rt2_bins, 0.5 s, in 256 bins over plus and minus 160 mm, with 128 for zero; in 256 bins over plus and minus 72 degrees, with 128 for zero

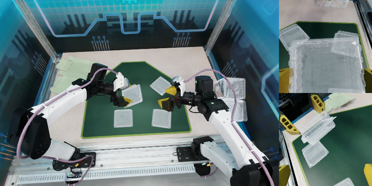R 226 -143 210, 38 84 -38, 79 -51 -34, 92. L 265 21 188, 4 -87 -50, -100 -4 0, 83. Camera -136 -6 824, 53 -3 -85, -6 -100 0

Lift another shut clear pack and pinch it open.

0 119 175 121 125 102 163 0 99 131 138 113 130 125 70
